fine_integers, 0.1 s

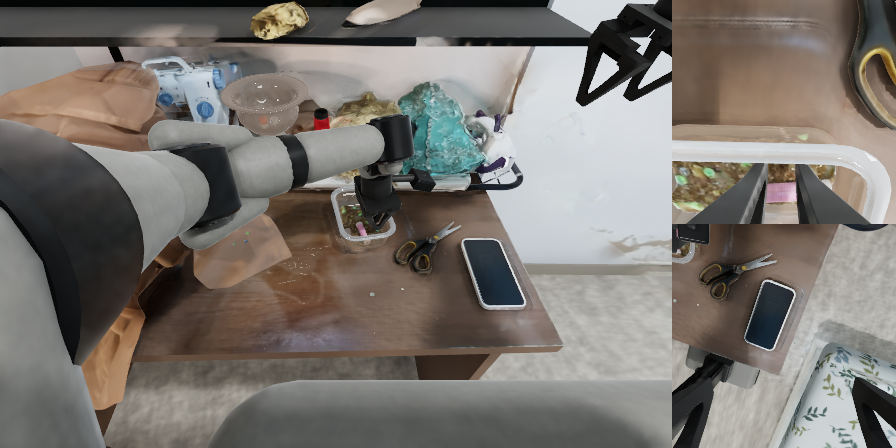R 477 -298 339, 13 14 -98, 35 -93 -9, 89. L 541 -31 36, 3 -10 -100, -98 -21 -1, 18. Base. Camera 62 58 527, 69 -1 -72, 0 -100 1
47713,-29815,33875,-29666,-5217,-2387,8911,54100,-3071,3554,23941,-19393,1234,1756,0,0,0

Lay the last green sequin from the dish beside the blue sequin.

47721,-29808,33889,-29655,-5218,-2397,8908,54016,-3067,2986,23934,-19379,1215,1766,0,1,0
